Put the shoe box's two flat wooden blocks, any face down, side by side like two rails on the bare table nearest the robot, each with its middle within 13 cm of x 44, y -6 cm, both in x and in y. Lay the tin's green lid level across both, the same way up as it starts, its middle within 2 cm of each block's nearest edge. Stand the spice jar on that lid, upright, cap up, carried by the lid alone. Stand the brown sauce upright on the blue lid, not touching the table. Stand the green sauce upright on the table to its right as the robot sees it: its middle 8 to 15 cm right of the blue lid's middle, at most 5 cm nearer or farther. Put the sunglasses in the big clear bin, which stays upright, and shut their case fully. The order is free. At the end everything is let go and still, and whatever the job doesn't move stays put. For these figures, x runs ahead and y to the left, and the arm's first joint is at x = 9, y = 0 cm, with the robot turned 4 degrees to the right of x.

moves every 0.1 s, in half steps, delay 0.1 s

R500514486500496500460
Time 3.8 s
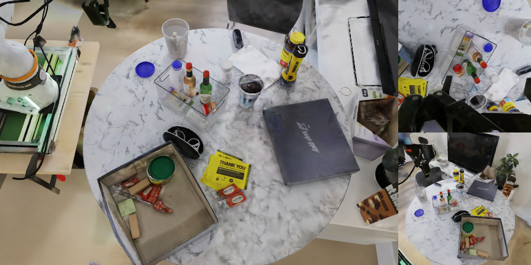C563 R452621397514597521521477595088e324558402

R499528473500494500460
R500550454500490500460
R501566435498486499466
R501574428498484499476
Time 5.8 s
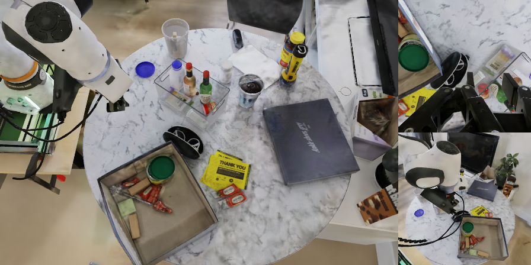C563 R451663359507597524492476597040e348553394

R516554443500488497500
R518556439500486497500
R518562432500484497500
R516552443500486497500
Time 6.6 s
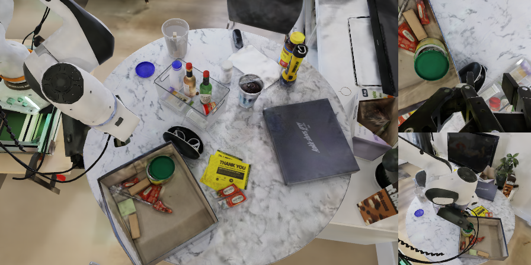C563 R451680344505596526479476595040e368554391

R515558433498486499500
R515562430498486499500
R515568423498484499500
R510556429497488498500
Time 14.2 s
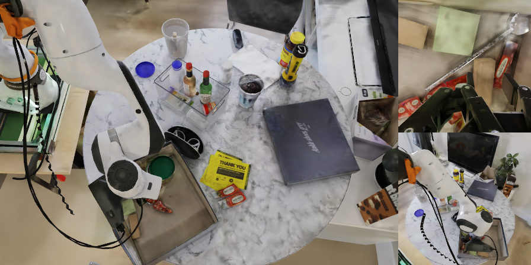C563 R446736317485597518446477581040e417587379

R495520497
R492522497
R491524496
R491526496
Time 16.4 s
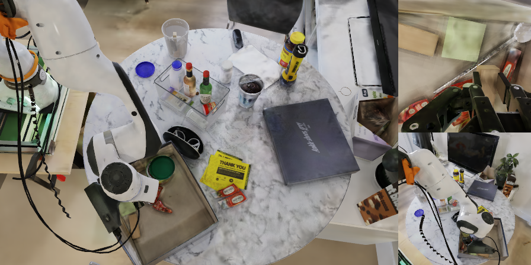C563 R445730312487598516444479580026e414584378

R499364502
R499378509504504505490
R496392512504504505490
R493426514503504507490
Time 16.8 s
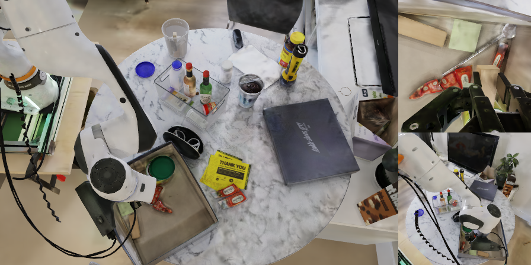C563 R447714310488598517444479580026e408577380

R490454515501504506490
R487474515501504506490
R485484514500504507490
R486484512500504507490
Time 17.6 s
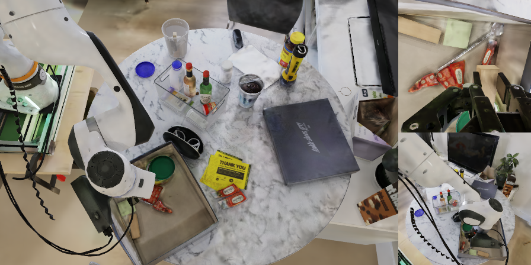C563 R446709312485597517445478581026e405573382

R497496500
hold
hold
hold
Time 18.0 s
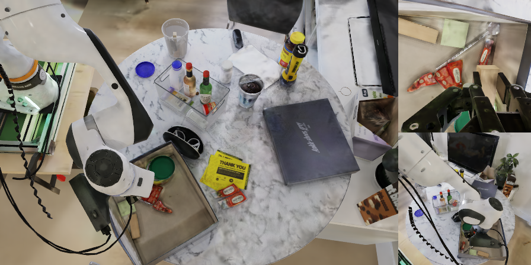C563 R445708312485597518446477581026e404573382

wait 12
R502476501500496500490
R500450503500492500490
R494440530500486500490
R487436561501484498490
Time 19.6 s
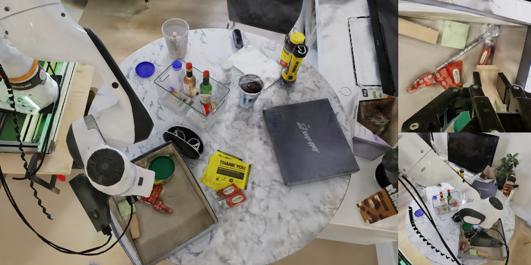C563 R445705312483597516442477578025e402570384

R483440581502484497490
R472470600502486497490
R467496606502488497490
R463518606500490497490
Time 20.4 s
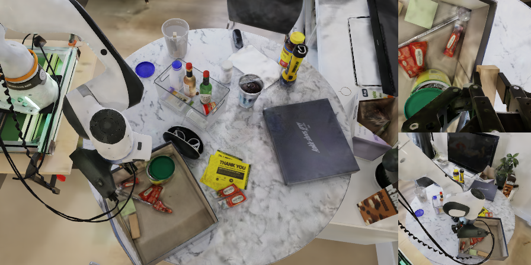C563 R440706333480597515433475570025e393563390

R480524578499494494490
R477524582499494494490
R476524583498494496490
R475528592498492496490
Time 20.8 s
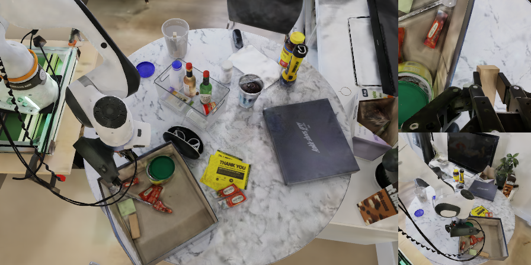C563 R438711344480597514430475567025e392562392

R480522578498494496490
R478524580499494494490
R477526582499494494490
R474530589499492494490
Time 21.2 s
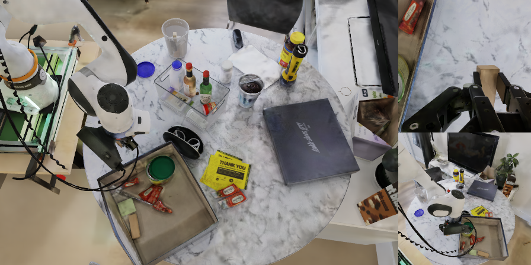C563 R435717355479597513426475563025e392562394

R480524578499496494490
R480526581499496494490
R481526584502496494490
R478532592502496494490
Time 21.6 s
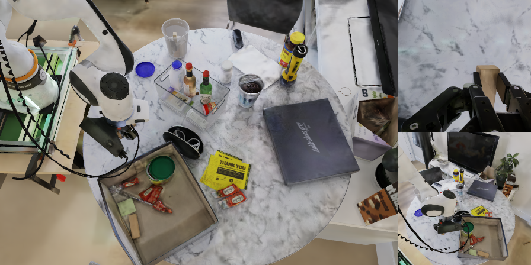C563 R432722367478597512423476558025e393562397

R479526576501496496490
R477534572499494494490
R479540566498494496490
R477544562498494496490
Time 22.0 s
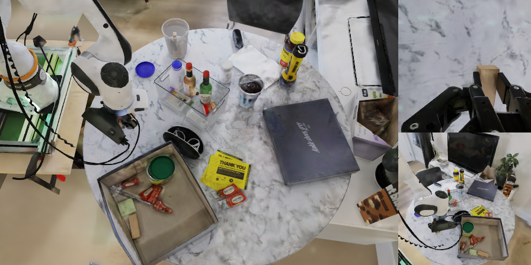C563 R430726377479597512421476556025e394562399

R480536542500494497490
R485538521
R489540505500496497490
R492540497500496497490
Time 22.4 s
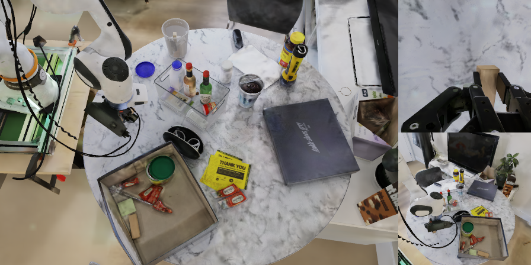C563 R428731384479597511419476554025e398565401

R495540494
R499534492498496499490
R501530491
R502528490
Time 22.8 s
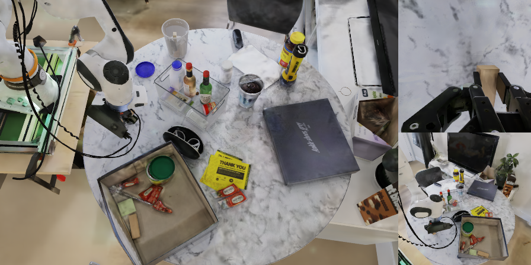C563 R427736384478597511418476552025e403568401

R503526492
R501526491
R501522491
R501516491
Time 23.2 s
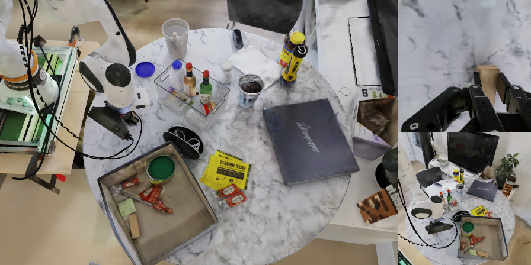C563 R427739384478597511418476552025e406570401

R501510491
R501506491
R501504491
R500502493
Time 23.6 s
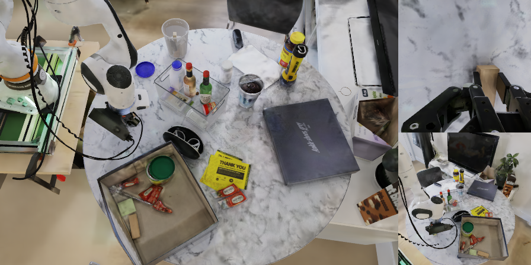C563 R428740384479597510418476552025e407571400

R499502494
R497502498
R496502499
R496502499
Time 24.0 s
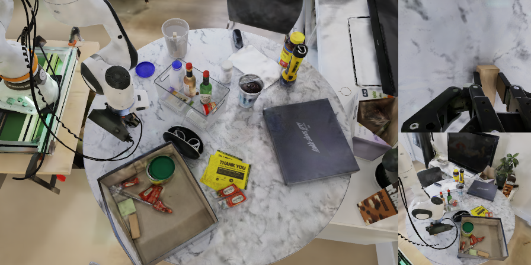C563 R428740383479597510418477552025e407571400

R496502499
R496502499500500500514
R496502499500500500510
R496502499500500500510
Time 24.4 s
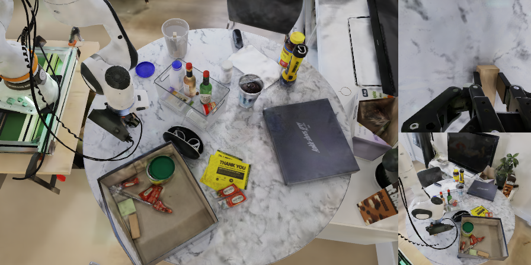C563 R428740383480597510418477552032e407571400

hold
R500476503
R503450502
R503410502498506499500
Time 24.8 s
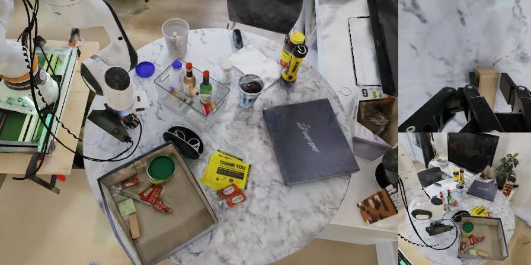C563 R428740382479597510417477552035e405570400

R499372504497512498500
R498340506497520498500
R493320510498524496500
R487358518502520497540
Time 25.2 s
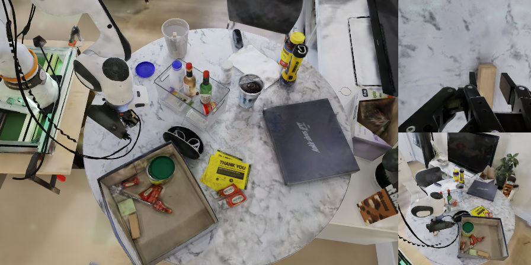C563 R431722378481598506421481558037e390561400

R489390495502520497540
R491422472501520498540
R497440444497522500540
R497458449496518502531
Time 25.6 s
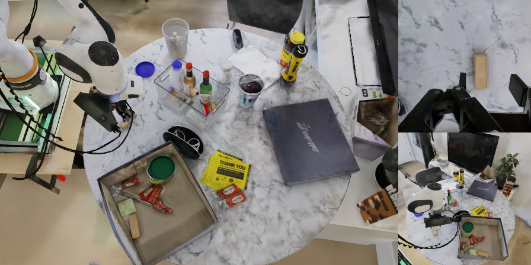C563 R431711375484598508424483563066e375555396

R503470436496516502521
R510480426496516502512
R514486413495516504500
R509492424497512505500
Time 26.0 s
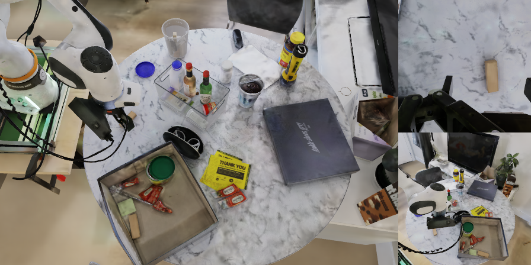C563 R433708366487599507429486569088e373555394

R511496418497510508500
R513500414498510506500
R517500405498512506500
R514500420498510506500
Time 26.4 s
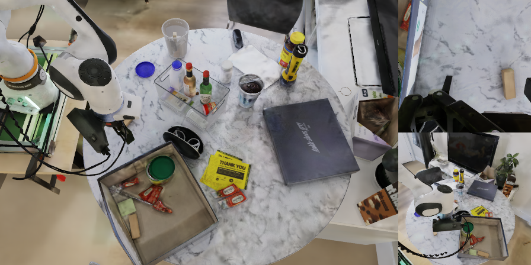C563 R435708354488599506433488573088e378556393

R514500417498510506500
R518500415498512506500
R521498407498514503500
R516498421499510504500
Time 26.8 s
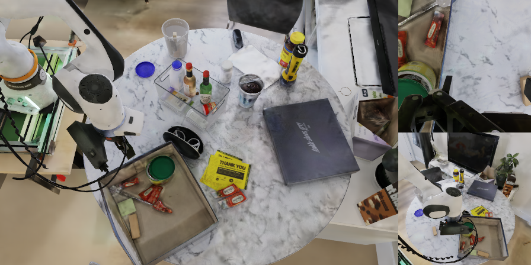C563 R439709340489599505438490578088e385559392

R515498418499510504500
R518498415499510504500
R522498406499512504500
R518498422499510504500
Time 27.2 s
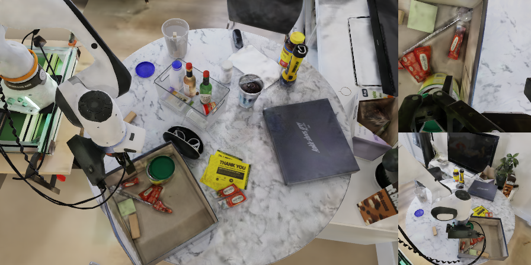C563 R441709330490599504442491581088e390562390

R519498420499510504500
R523500418499512504500
R526498411499514504500
R523498426500510503500
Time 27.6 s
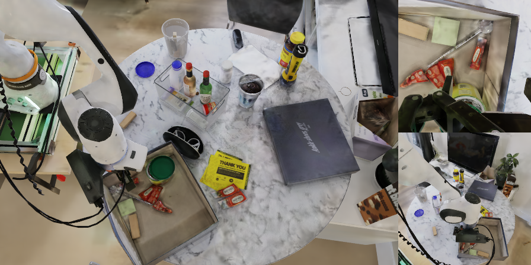C563 R443709318490599502447493584088e396565387

R524504424500510503500
R526508421500512503500
R529512413499514502500
R524510427500512503500
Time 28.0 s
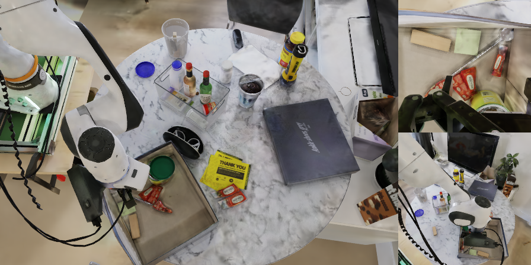C563 R445710306491600501452495587088e401570383

R523522428500512503500
R525534429499514502500
R526540428499516502500
R522558430499516502500
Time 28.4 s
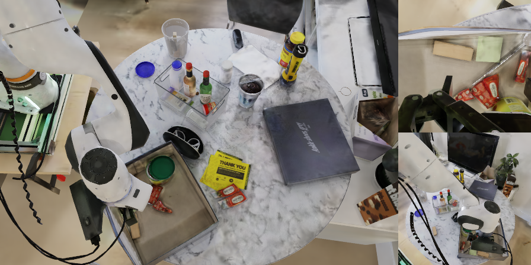C563 R447714296491600500458496591088e407577377

R520568436497518500500
R520560450497514500500
R517558461497514500500
R518552471496512499500
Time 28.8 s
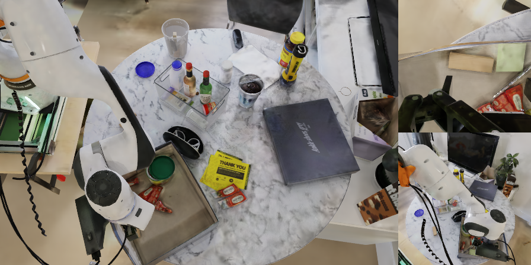C563 R448725289491600500463497593088e412585372

R519546477496512499500
R518538481496512499500
R516524484496510499500
R516518487497510498500
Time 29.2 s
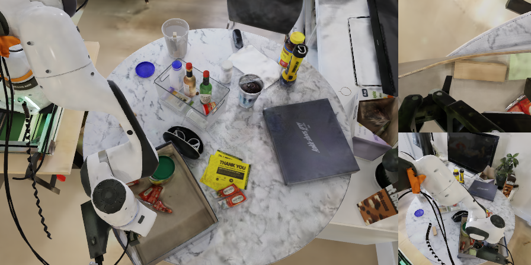C563 R448732287491600499466498594088e415591369

R515512489498510499500
R514510490498510499500
R514510490498508499500
R514510490497508498500
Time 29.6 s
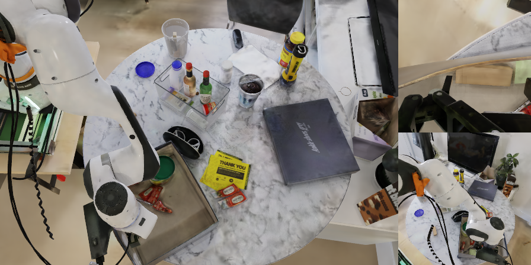C563 R448735287491600499468498595088e416593368

R514512490497508498500
R513508492498508499500
R513502492498506499500
R515494493
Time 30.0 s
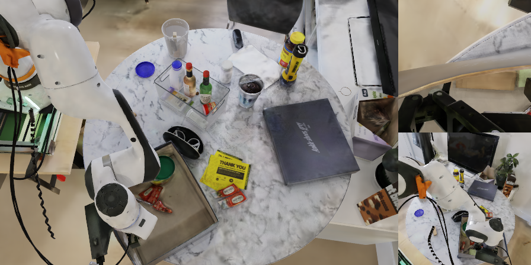C563 R448738286491600498470499595088e417595367

R515490493
R515490493
R515490493
R512490496
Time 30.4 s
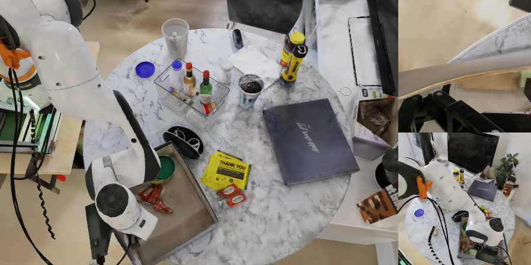C563 R449738286492600498470500596088e417595367

R508494499
R502496501
hold
R496498502
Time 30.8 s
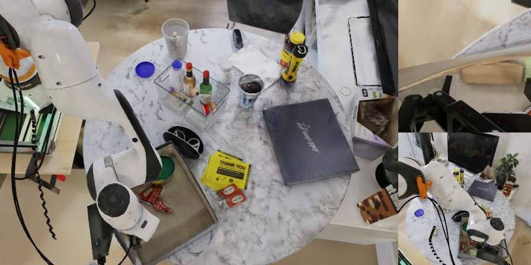C563 R450737285493600497472501596088e417595367

R496498502
R496498502
R496498502
R496498502
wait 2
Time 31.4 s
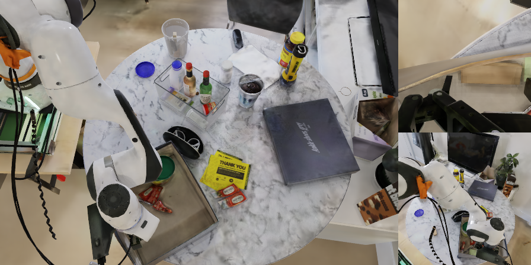C563 R450737286492600498472500596088e417595367

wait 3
R499506502
R496516502
R496522502
R496530502
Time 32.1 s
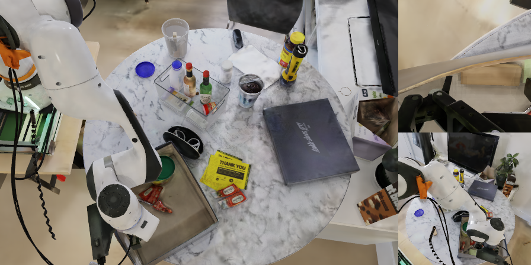C563 R449738286492600498472500596088e417596367

R496534502
R497534500
R500530497
R502528494
